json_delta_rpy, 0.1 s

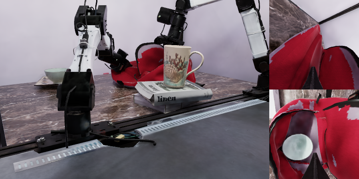R 349 -150 135, 13 28 -95, 96 21 19, 0. L 493 -32 86, 25 -90 -36, -26 -43 87, 0. Camera -552 563 269, 83 -49 -25, -51 -86 -1

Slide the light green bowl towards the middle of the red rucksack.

{"right": {"position": {"x": -2.7, "y": -1.0, "z": -11.9}, "rotation": {"roll": -0.2, "pitch": 0.6, "yaw": 0.1}}}
